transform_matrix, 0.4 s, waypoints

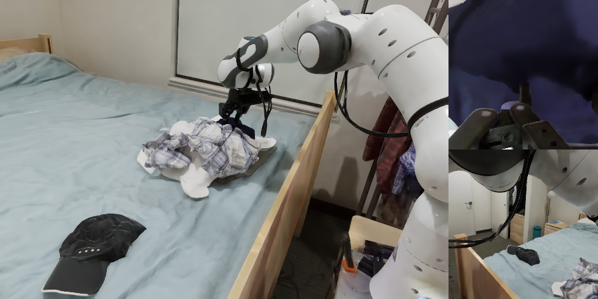R 608 -553 136, 20 -19 -96, 56 83 -4, 51. Camera 222 560 601, 30 -84 -45, -92 -38 9
matrix: -0.800 0.563 0.205 0.608 0.533 0.825 -0.185 -0.553 -0.274 -0.039 -0.961 0.136; gripper: 0.051

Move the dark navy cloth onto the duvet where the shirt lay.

matrix: -0.796 0.565 0.216 0.621 0.533 0.824 -0.192 -0.563 -0.286 -0.038 -0.957 0.112; gripper: 0.011
